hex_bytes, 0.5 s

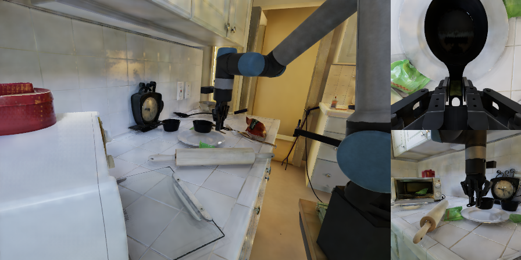R 115 227 775, 0 100 0, 51 0 86, 19. Camera 317, 2 31 95, 100 -6 0

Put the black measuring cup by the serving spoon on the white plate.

7EA7EC87B800800800F0F
